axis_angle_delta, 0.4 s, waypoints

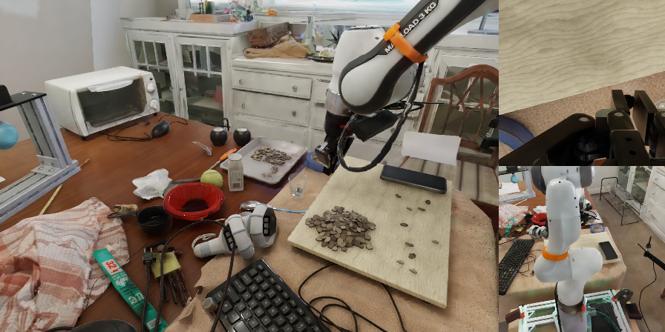R 554 -142 97, 7 -3 -100, 31 95 -1, 13. Camera 382 535 501, 46 -73 -51, -85 -53 0

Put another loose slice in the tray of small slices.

position: 16.6 -2.0 -1.4; rotation: -0.11 -0.91 0.39 5.6; gripper: 0.0
